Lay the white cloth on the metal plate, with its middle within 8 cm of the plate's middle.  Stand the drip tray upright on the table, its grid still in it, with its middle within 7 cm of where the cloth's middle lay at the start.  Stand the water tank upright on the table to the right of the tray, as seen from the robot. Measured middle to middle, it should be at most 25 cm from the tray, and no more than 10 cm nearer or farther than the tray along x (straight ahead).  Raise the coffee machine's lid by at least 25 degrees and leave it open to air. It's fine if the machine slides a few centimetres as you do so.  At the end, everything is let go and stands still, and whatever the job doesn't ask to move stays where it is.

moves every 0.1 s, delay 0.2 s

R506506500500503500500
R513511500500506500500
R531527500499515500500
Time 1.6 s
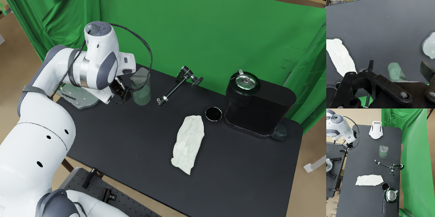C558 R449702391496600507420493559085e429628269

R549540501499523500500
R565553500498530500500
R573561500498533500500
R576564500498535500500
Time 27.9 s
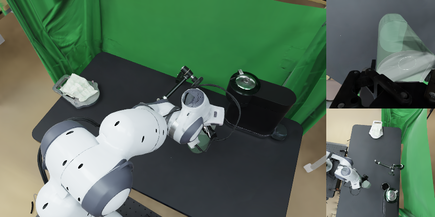C558 R543748379525595518446499584077e456629297

R574509493498503500490
R553519497497502501490
R538526500498501502490
R523530503
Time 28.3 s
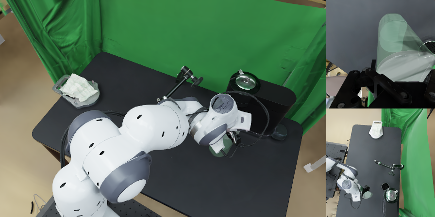C558 R567749374528595517450499586077e465632305

R515530506
R510524507
R508518508
R508509507
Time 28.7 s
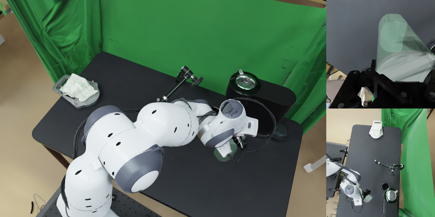C558 R572758373526595515451500587077e471637311

R508503506
R506501506
R505501505
R505501505
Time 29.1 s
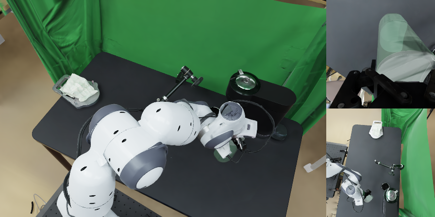C558 R573761373526595515451500587077e473638313

R505501505
R505501505500499500514
R504501503500499500508
R502501502499499500508
hold
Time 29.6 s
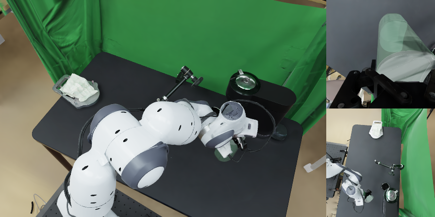C558 R574761375527595516450499587082e474639313

R496505497
R495507496
R495506496
R496504497
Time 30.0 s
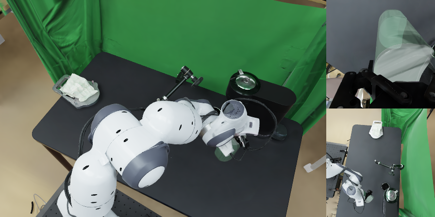C558 R575760376527595516450500586085e474639313

R496502497
R497500498
R497499498
R498499498
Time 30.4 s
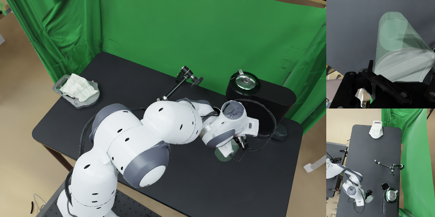C558 R575762375526595516450500586085e474639314

R498498498
R498498499
R499498499
R499498499
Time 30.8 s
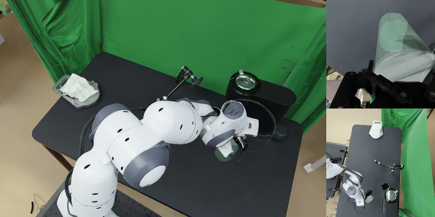C558 R575762375526595515449500586085e474639314

R499498498
R499498498
R499498498
hold
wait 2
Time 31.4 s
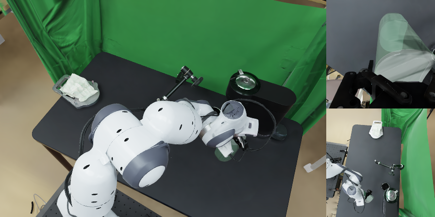C558 R574761375526595515449500586085e474639314

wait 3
R499493500
R498486499
R493466497
R489448494
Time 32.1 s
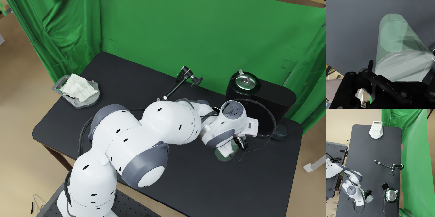C558 R574761374526595515449500586085e473638313

R483437497
R477433500
R471449515502502500500
R467467529502503500500
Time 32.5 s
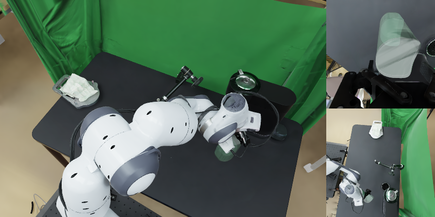C558 R572745374526595514449501586085e467634307

R463491549501504500500
R462509564500505500500
R464527573500506499500
R469538576500506499500
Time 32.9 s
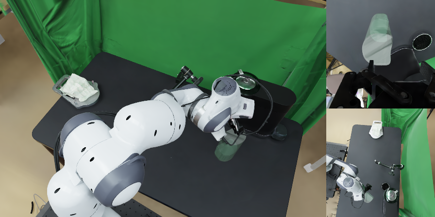C558 R562736382527595515452500587085e461631303

R480552574501507498491
R489563571502507497491
R497574565502507497500
R501581561502506497508
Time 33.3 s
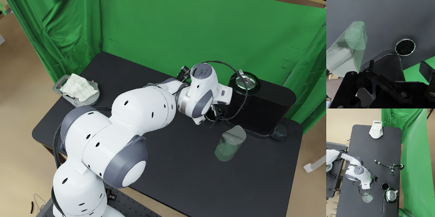C558 R549745400527595512457501590079e461634312

R506581554502506497507
R509579548503505497506
R511563538503504497500
R512548530503502497500
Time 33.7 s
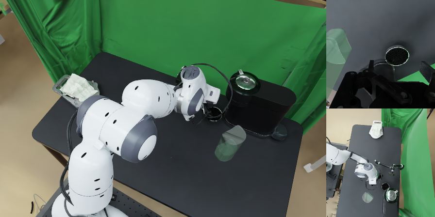C558 R545766413529595510463502593084e466644328

R512528523503501498500
R511514518503501498500
R509506515503500498500
R507504512503500499500
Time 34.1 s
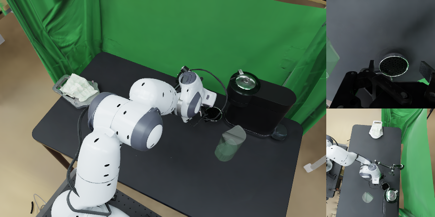C558 R546780419530595509465502594083e469652337

R506505511
R505506510
R504507509
R503507506
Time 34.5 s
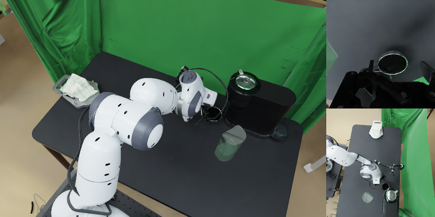C558 R547779420531595510466501594083e469653338

R502505504
R501502502
hold
R499498500
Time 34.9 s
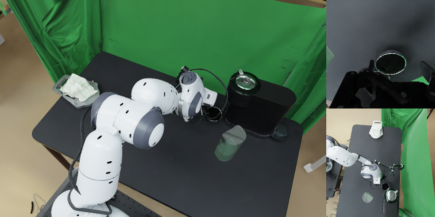C558 R548781422532594511465500594083e470655339

R498498500
R497499500
R497499499
R497499499
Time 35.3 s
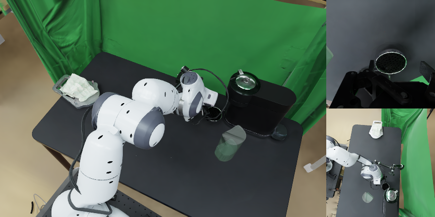C558 R549781423532594512466500594083e470656340

R498499498
R499498498
R499498498
R499498498
R499498498
R499499498
R498499498
R498500498
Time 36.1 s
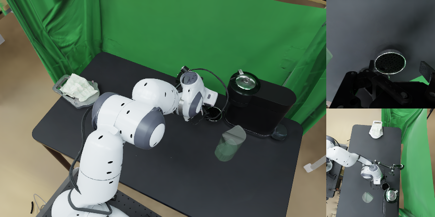C558 R549781423532594512466499594083e470655339

R498500498
R499500497
R499500498
hold
hold
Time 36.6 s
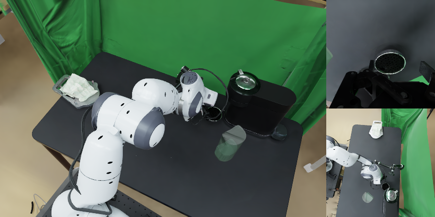C558 R548781423531594512465499594083e470655339

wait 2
R501507500
R501514500
R505531502
R509547505
R517557509
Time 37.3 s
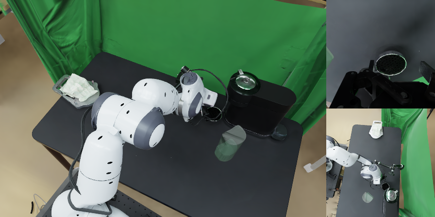C558 R548782421531595511466500594083e471657340

R524560515
R531548520502500498500
R535535523502499497500
R535521524502499497500
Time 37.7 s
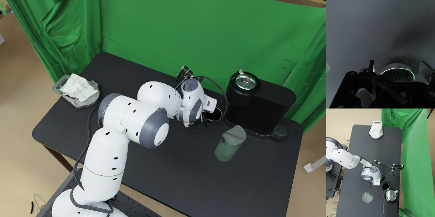C558 R550797420529595509466501594083e474663344

R532512523502499498500
R527509520
R523508516
R517508513
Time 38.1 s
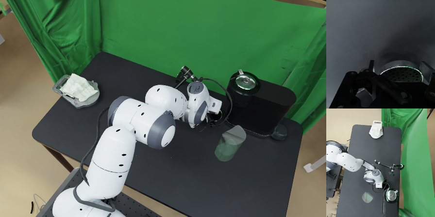C558 R558800424531594511466500594083e479671346

R511509510
R507509508
R505509507
R504509506
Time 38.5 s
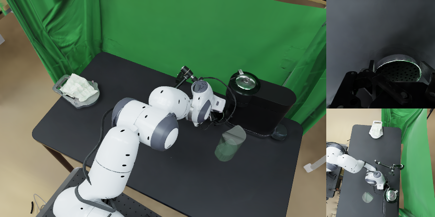C558 R561800426531594512466499594083e481673346

R504509506
R504508505500500499460
R503506504500500499460
R502503502500500499460
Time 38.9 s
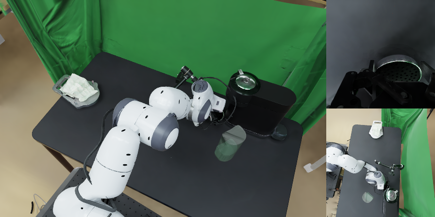C558 R562801427531594511466500594082e481674347

R501504500500500500460
R500504499500500500460
R499504498
R499504498
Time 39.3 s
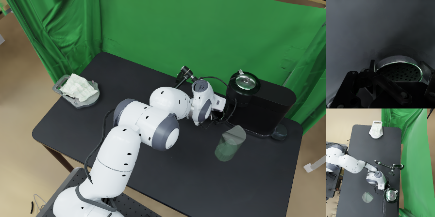C558 R562801428531594512465500594081e481675347

R499503498
R499503498
R499499497
R499494497
R493484495
R488474493
R484472492
R481469491
R483470492
R487473493
R491477493
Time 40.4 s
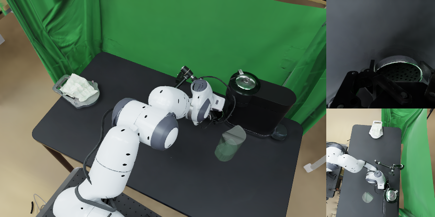C558 R560799428531594512465500594081e480673347

R494479493
R495481494
R496480494
R497481496
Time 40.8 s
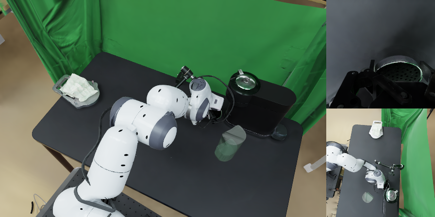C558 R558798427530595512465500594081e479671346

R497485497
R498490498
R499497498
hold
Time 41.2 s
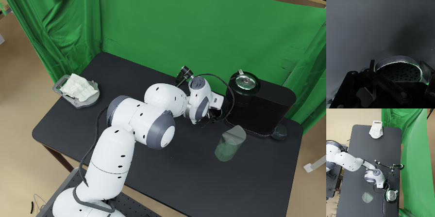C558 R557793426531594512465500594081e477667345

R502504501
R502503502
R503502503
R503502503
